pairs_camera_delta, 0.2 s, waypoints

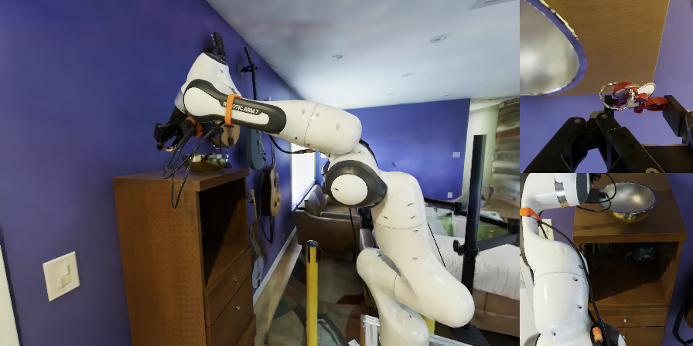R -326 -93 731, -61 63 48, -52 13 -84, 51. Camera 695, -4 -99 -12

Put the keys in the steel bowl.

position x=+36 y=-20 z=+23 rotation rx=-1.0 ry=+0.1 rz=-0.7 grip=-40
